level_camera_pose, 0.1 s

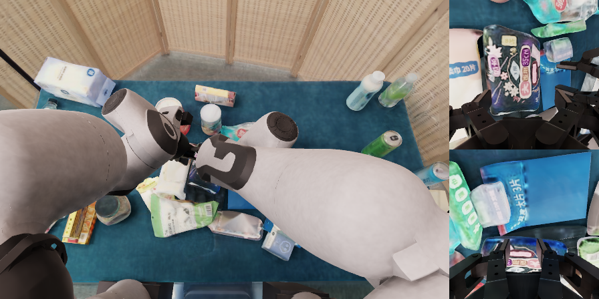R 36 769 253, -26 96 5, -18 0 -98, 36. L -66 747 264, 46 88 -8, 87 -47 -17, 85. Camera 851, 2 93 38, 100 -2 0
R509692313474596505482500402036 L484687316546588492587453483085

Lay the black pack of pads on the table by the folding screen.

L483687316546588491587453484085
